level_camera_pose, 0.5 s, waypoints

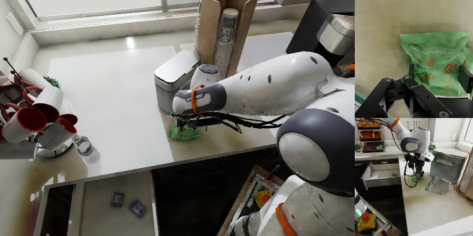R 40 753 489, -17 98 -4, -95 -18 -26, 63. Camera 789, -1 81 59, 100 1 0
R510688372483598496405482474063

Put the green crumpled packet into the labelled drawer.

R510674372484599495405483474061
